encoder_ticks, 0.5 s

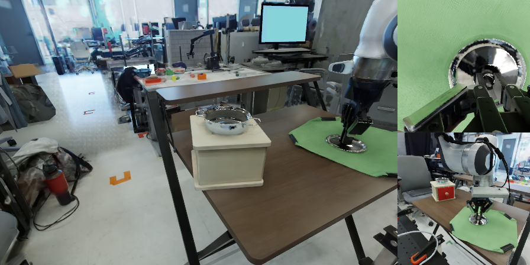R joints -32 43 21 -112 -29 151 -41, 591 -104 20, 0 0 -100, -77 64 0, 17. Camera 270 452 300, 84 -30 -46, -35 -94 -2
1679,2533,2288,773,1714,3761,1584,17

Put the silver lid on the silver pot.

1674,2465,2309,747,1759,3720,1622,0
